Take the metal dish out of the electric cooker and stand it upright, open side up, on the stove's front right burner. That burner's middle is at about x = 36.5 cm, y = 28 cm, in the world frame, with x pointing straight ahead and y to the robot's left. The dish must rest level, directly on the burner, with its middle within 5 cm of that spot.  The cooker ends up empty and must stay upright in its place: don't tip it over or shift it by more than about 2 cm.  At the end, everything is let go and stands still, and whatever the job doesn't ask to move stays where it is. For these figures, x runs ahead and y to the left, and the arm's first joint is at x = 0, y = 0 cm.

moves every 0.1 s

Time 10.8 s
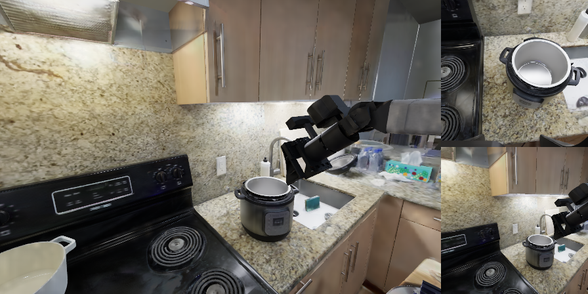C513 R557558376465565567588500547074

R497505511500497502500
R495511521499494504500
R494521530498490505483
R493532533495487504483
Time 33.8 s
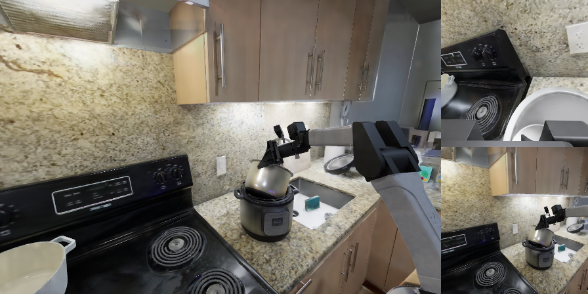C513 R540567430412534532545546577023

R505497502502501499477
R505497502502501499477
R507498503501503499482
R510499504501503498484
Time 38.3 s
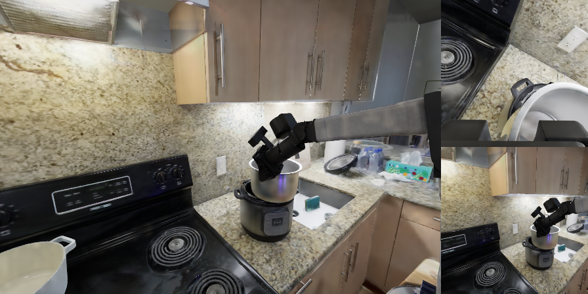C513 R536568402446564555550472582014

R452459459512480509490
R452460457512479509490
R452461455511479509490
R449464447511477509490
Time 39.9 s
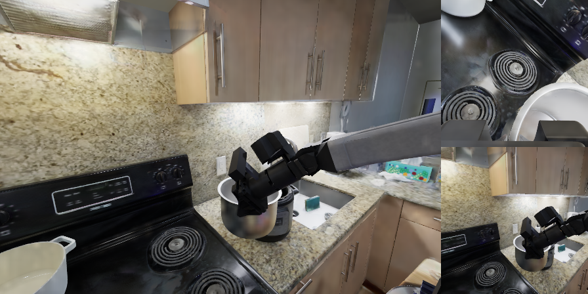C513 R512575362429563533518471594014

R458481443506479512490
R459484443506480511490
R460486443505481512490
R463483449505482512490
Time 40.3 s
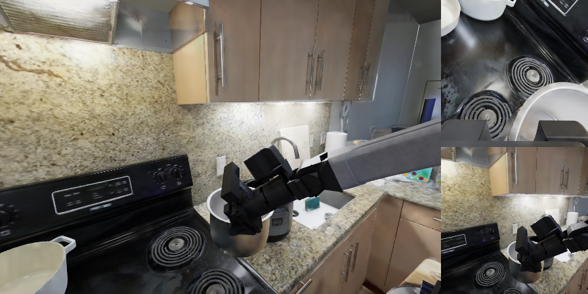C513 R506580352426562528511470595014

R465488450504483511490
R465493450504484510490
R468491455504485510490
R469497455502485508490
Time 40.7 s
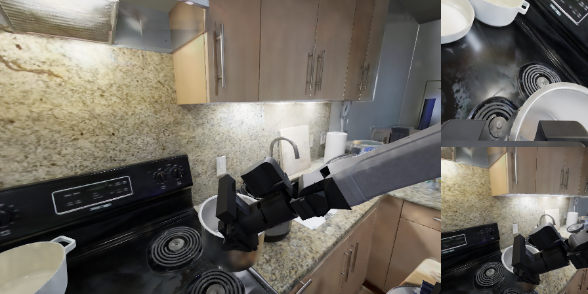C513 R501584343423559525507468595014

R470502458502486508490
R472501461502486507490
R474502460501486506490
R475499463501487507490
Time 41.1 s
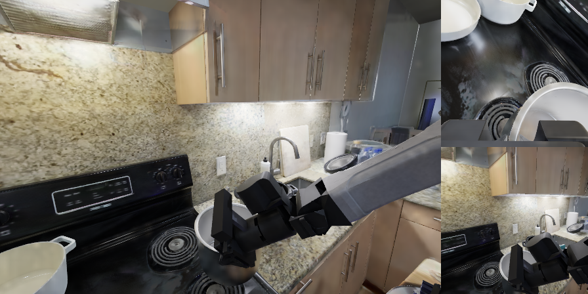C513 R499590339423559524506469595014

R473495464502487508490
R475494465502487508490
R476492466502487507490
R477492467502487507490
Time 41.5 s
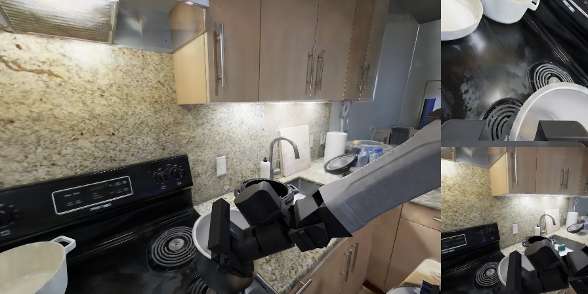C513 R498594337423559525506468595014

R477492468502487507490
R477492468501486508490
R477492467501486507490
R478490467501486507490
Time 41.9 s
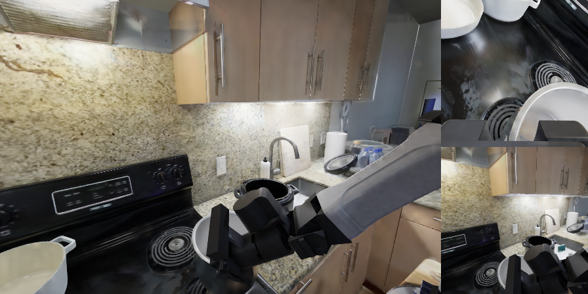C513 R497596336423559526507468594014

R477487468501486507490
R478485469501486508490
R478483471502486508490
R478483470502486508490
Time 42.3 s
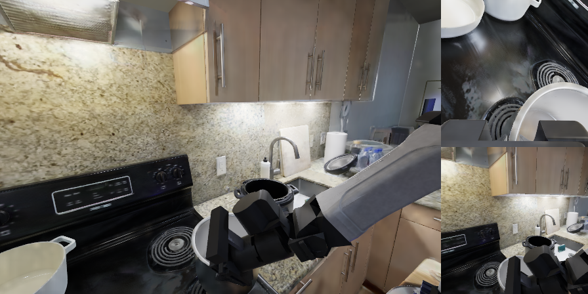C513 R497596335423558525507468594014

R478483470502486508490
R481486474501487506490
R488490482501490504490
R493491491501494503490
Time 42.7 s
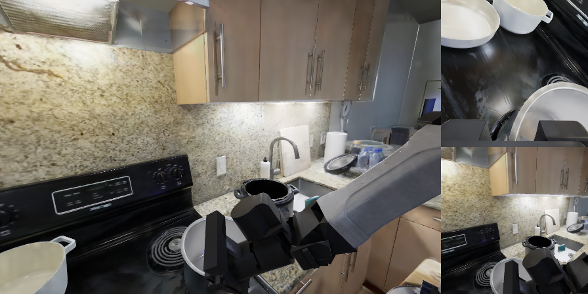C513 R493595329419555518499468595014

R495492496501497503490
R497493498
R498494499
R498494500
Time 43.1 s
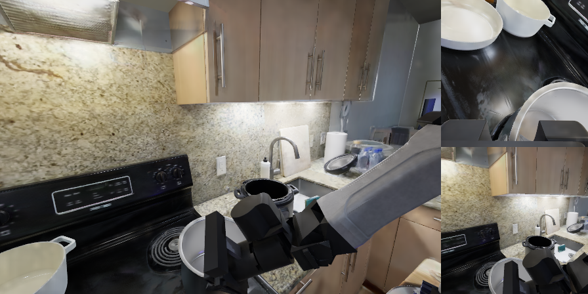C513 R492594328418554516497467594014

R499494500
R499494500
R499495500
R499495500
R499495501
R499496501
R499497501
hold
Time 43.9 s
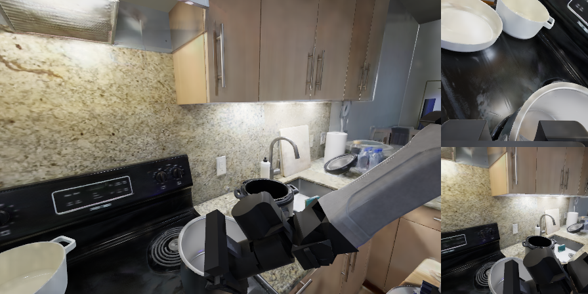C513 R492593328417554516497467594014

hold
R498506503499500497490
R496513505499500495490
R495520507498500492490
R493526508498500491490
R495527507498500491490
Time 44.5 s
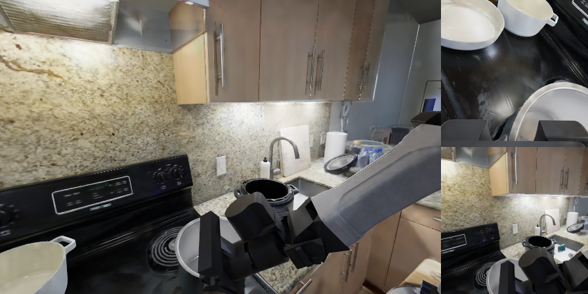C513 R491595328419556515496468595014

R498528507498501492490
R499525507498501493490
R498523508499501494490
R497521508499501495490
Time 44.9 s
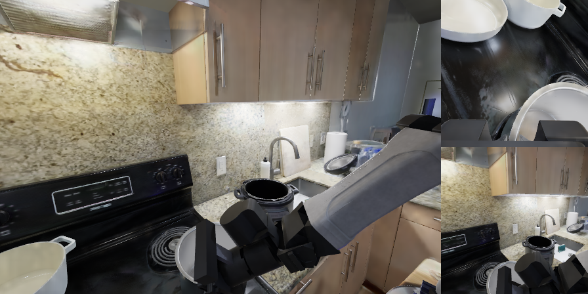C513 R491600328422560514494469595014

R498521507499501496490
R498521507499501497490
R499521506500501497490
R501522505499501495490
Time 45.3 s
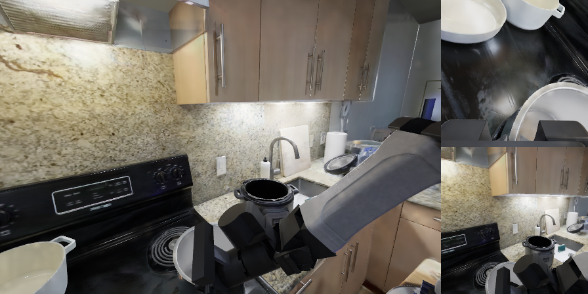C513 R489601329420559514494469595014

R504523505499501494539
R505522504499501494539
R505521504499501494533
R509526502496502492511
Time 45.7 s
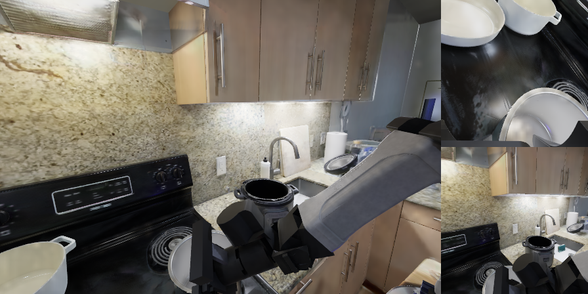C513 R487599330419556515494465594053

R511529501495503492500
R511529500495502492500
R509525498495502493500
R507516497496501496500
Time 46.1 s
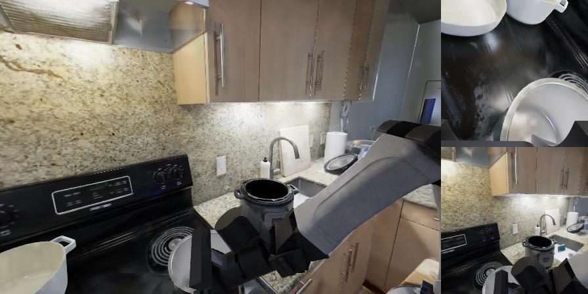C513 R489604331423561515493468594052

R504509498497501498500
R503504498
R503504499
R503504499
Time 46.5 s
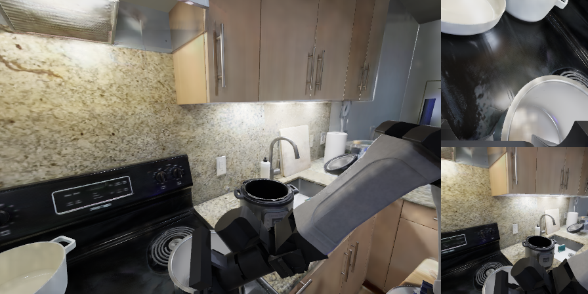C513 R489605331423562515494469595052

R502504499
R502504498
R502503498
R502502498
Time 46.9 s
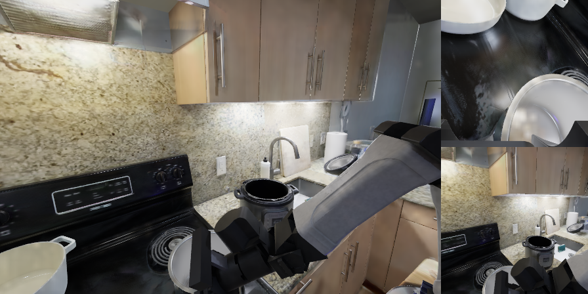C513 R489605331423562515494469595052

R502502499
R502502498
hold
hold
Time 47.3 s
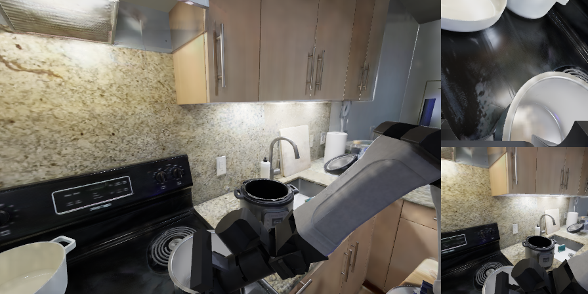C513 R490606331424563515494470595052

hold
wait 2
R502488497
R505477494
R509460492
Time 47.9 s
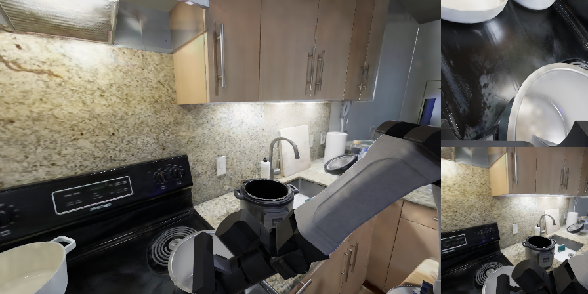C513 R493608330427567514492472596052

R507442492502500506500
R508437492503500508500
R510441494503501508500
R512448496503501507500
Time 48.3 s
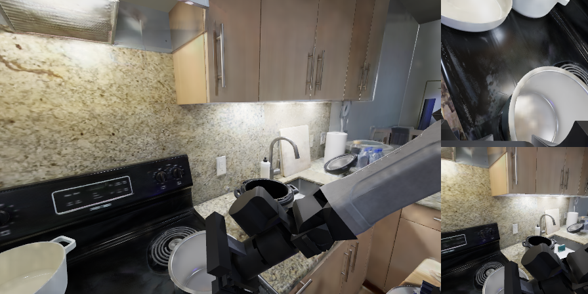C513 R500594326427567513492472596052

R513453497502501507500
R506464499502501506500
R500474500502501506500
R497483501502501504500
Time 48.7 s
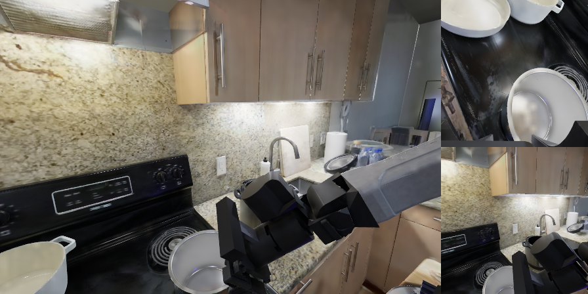C513 R503588326426565514492471596052

R497484502502501504500
R497484501502501504500
R497484502502501504500
R497485501502501504500
R496488501502501503500
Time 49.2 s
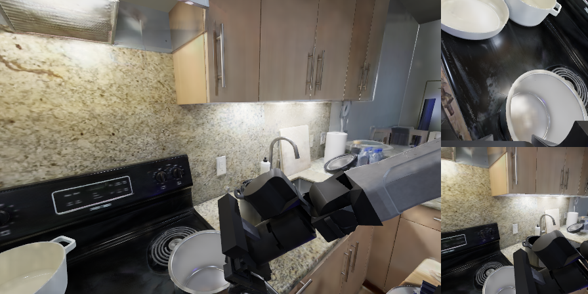C513 R503586326425564514493471595052

R496491501
R497494501
R498496501
R499498500
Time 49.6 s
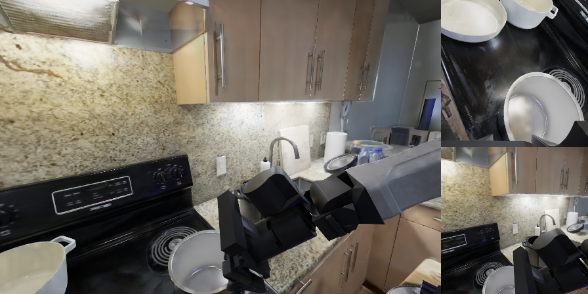C513 R503584326424563516494469595052

R499498500
hold
hold
hold
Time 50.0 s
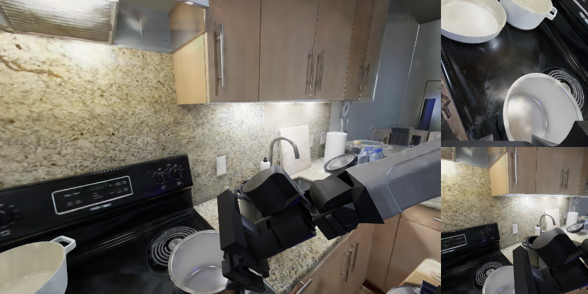C513 R502584326424563516494469595052

hold
hold
hold
hold
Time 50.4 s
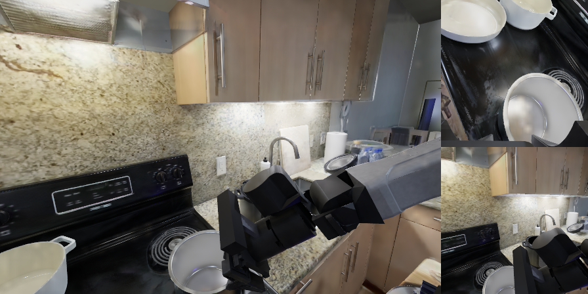C513 R503584326424563516494469595052

hold
hold
hold
hold
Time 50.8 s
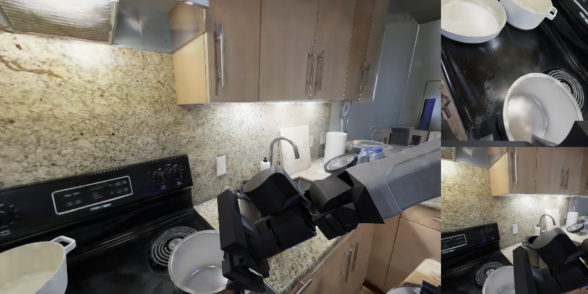C513 R503584326424563516494469595052

hold
hold
hold
hold
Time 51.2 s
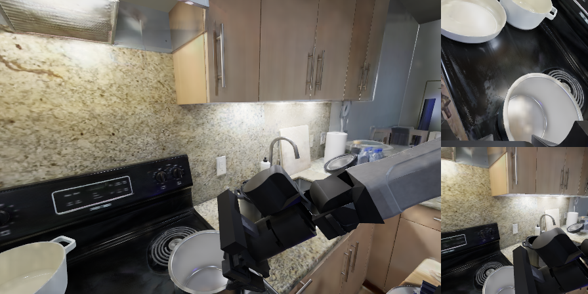C513 R503584326424563516494469595052

done
